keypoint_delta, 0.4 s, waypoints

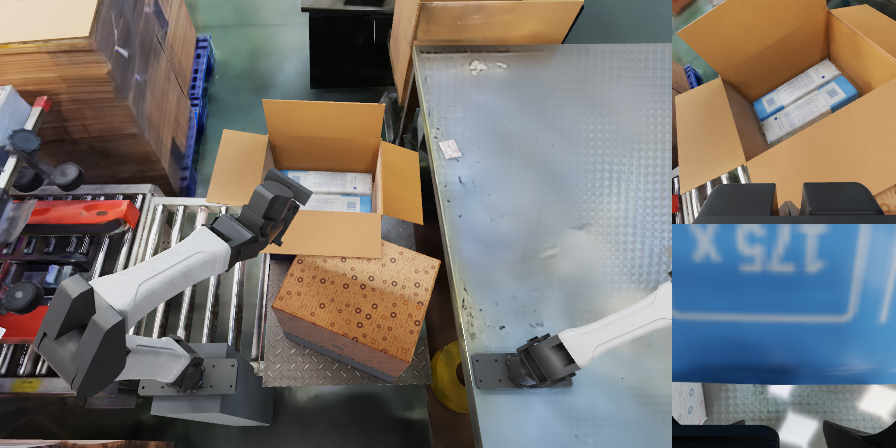R 803 801 338, 1 100 -5, -92 -1 -39, 74. L -137 780 425, 14 69 71, 85 28 -44, 0. Camera 1212, 0 88 48, 100 0 0

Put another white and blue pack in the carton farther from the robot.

R510504480502500501501501503 L500500500
